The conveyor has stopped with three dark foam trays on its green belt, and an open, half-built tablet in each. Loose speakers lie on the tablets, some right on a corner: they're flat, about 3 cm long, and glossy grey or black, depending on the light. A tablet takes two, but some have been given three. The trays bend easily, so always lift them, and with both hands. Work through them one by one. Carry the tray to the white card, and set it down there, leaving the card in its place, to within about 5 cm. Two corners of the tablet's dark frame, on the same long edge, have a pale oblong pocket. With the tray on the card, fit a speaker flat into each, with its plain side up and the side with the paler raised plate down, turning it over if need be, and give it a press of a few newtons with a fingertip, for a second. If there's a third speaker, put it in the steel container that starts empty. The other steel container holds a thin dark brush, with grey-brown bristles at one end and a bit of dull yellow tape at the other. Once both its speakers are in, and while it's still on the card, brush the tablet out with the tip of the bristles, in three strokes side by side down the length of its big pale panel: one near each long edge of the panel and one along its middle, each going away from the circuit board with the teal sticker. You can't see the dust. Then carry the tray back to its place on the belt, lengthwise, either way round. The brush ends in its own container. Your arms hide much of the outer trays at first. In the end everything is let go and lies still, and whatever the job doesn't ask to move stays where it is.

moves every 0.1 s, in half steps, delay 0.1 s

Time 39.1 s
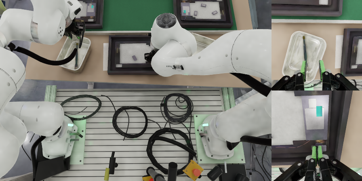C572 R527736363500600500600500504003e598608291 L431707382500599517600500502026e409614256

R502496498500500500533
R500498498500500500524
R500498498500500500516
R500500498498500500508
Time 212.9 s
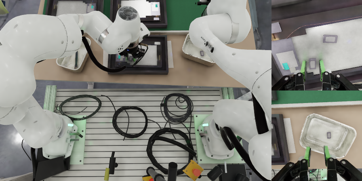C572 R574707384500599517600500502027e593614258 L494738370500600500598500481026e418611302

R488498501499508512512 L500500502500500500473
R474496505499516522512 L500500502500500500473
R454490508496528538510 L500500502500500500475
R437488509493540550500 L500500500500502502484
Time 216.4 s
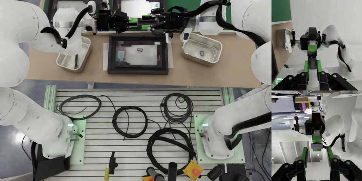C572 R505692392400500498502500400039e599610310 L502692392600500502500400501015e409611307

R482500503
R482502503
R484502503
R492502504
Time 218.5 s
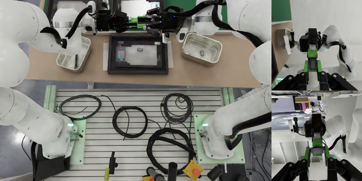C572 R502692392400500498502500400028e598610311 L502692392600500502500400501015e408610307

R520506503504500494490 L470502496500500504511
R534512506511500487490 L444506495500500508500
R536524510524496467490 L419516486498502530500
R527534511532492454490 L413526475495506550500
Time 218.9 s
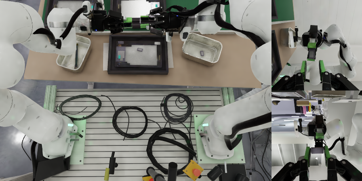C572 R507696394401511498503509400028e599610309 L492695390600509501509400501027e404609301

R519538513537486448490 L409526473495506558500
R521540511537480452490 L407528471493504556500
R526542509537476452490 L407538473493502558500
R526540507537474452490 L409530473495504558500
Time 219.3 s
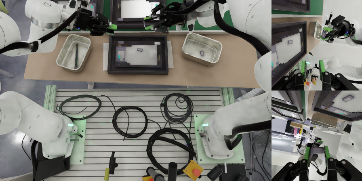C572 R512704397412547494523532408028e599609305 L473701385587549496549413504026e395608287

R524538503534470454490 L407528471495504558500
R526538501532466454490 L405534473495502558500
R528540501532462456490 L405532475497500558500
R524540499532460456490 L405530473497502558500
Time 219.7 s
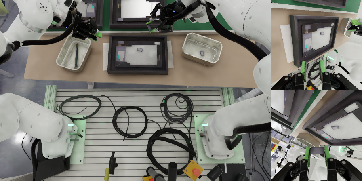C572 R517712398435575491557541429028e598609304 L454707379560580492580440505026e393609276

R524540495528458457490 L403530473497502558500
R528538495526458455490 L407528473497500558500
R528538495524456455490 L407528473497500558500
R526538491524456455490 L407528473499500558500
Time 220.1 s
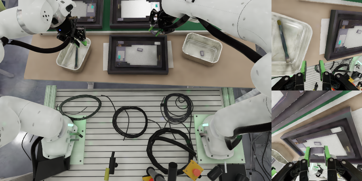C572 R522720397464593492587530461028e596609306 L434714373522597490598479505026e395610269

R527536489520454457490 L433536483500500542500
R529536489518454457490 L458546490501500526500
R523534489512464465490 L482544499499500510500
R516532493509474472490 L494538504
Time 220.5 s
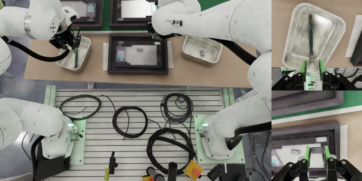C572 R527728394494600498600506494028e593610308 L423722370500599489600501504026e398610268

R510526497505488486490 L502516504
R504522500 L502506502
R502510502 L502498504
R504504500
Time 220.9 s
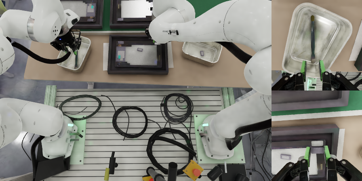C572 R528732393500600500600500499028e592611309 L423724370500599489600501505026e399609270

R504498500
hold
hold
hold
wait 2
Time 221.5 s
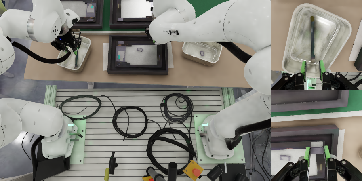C572 R528732394500600500600500499028e592611310 L423724370500599489600500504026e399609270

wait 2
R500508502
R498514504
R498518506
R496516508
R498514506
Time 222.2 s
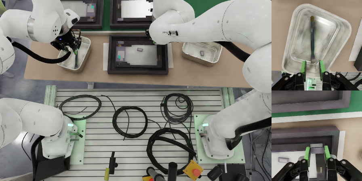C572 R529735394500600500600500499028e592611311 L423724370500599489600500505026e399609271

R496510504
R498510502
R498508500
R498508500
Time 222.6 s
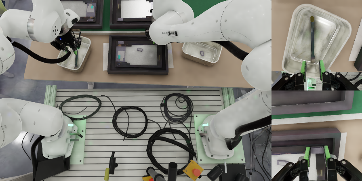C572 R529737394500600500600500499028e591612312 L423724370500599489600500505026e399609271

R498508500
R498504502
hold
hold
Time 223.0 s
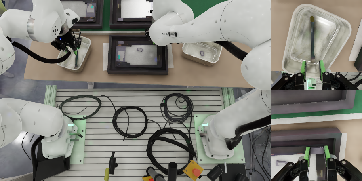C572 R528737394500600500600500499028e591612313 L423724370500599489600500505026e399609271

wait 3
R498500502
R496498500
R498498500
R500500500
hold
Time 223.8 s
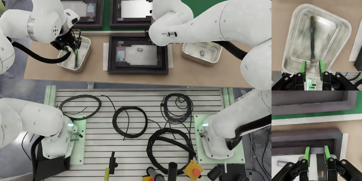C572 R528737394500600500600500499028e591612313 L423724370500599489600500505026e399609271

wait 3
R500498500500500500514
R500498500500500500508
R500492500500500500508
R502486498
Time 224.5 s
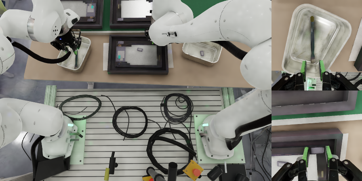C572 R528737394500600500600500499035e591612313 L423724370500599489600500505026e399609271

R502488496
R502496496
R500502498
hold
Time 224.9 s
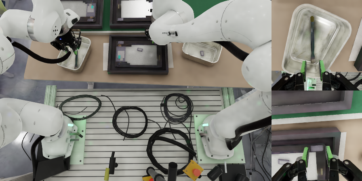C572 R528736394500600500600500499035e591612312 L423724370500599489600500505026e399609271

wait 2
R498502500500498500465
R500504502500498500465
R500506502500500500468
R500504502500500500477
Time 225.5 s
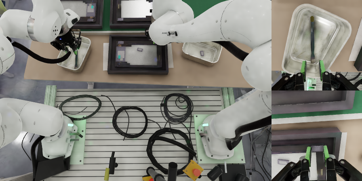C572 R528736394500600500600500500015e591612312 L423724370500599489600500505026e399609271

R500504500500500500485
R500506500500500500494
R500508500
R500508500
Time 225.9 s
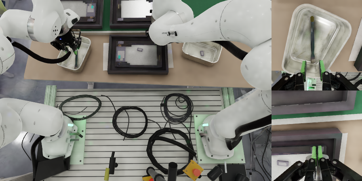C572 R528737394500600500600500500001e591612313 L423724370500599489600500505026e399609271

R500506500
R500506500
R500504500
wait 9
R500486500500500500526
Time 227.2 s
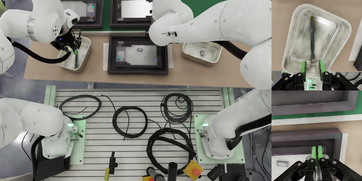C572 R528738394500600500600500500001e591612313 L423724370500599489600500505026e399609271

R500470500500500500526
R487460489502476500524
R475458479502450500515
R463472472502434500507
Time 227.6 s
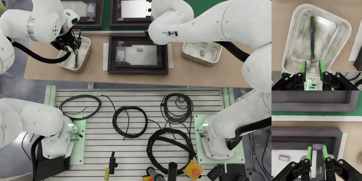C572 R525732393500600502598500518027e591611310 L423724370500599489600500505026e399609271

R463484474502424498500
R459488478500422498500
R457486480500422498500
R459486484498422498500
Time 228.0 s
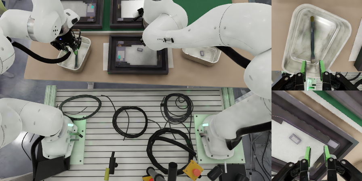C572 R516730388500600503572498569027e590611309 L423724370500599489600500505026e399609271

R459486486496422498500
R462488490496432498500
R468490492494444498500
R478498491496468500500
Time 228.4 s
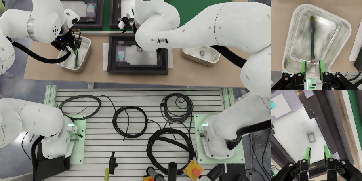C572 R509729385500600501529499596027e588612310 L423724370500599489600500505026e399609271

R485504489498488500500
R492502492
R498498496
R502494500
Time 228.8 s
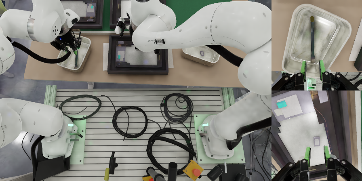C572 R506730384500600500524500597027e587613312 L423724370500599489600500505026e399609271

R502492500
R502492500
R502492500
R502496500
hold
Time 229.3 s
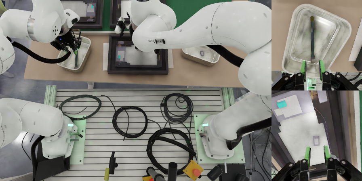C572 R507730384500600500524500597027e587613312 L423724370500599489600500505026e399609272

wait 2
R494528500 L500526498486500499494
R490552499 L500546496476500499494
R488558501 L500548502476500499495
R494528504 L502534504488500499500
